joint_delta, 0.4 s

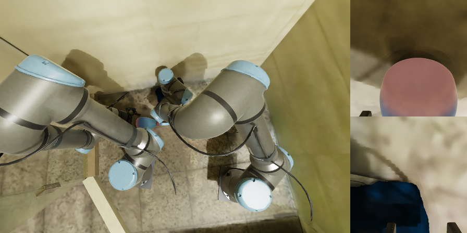R joints -37 -134 -105 -30 91 115, 465 153 61, 0 0 -100, -88 -47 0, 50. L joints -28 -117 -146 -38 74 -27, 278 330 73, 3 -54 -84, 100 6 0, 87. Camera 101 11 1059, 24 9 -97, 13 -99 -6

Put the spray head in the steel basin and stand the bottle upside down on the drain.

R498460506534500498499 L486446488569492488500
